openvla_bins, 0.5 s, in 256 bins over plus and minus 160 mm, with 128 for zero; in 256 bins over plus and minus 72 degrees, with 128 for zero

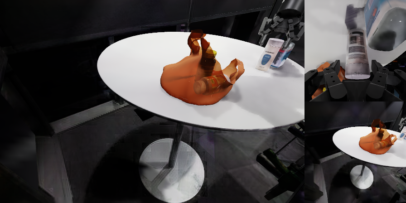R 453 -215 548, -44 90 5, 77 40 -49, 62. Camera 261, 3 -78 -62

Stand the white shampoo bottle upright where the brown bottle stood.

133 104 114 135 132 124 185
